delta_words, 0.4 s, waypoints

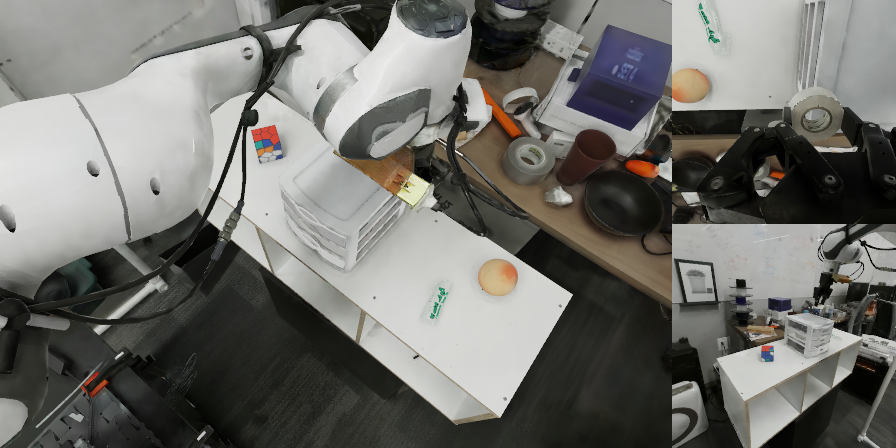R 115 606 402, 7 99 12, -77 -3 64, 54. Camera 1142, 0 89 45, 100 0 0

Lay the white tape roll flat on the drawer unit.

R left 93 down 22 away 27 tipnear 2 cw 2 close 40
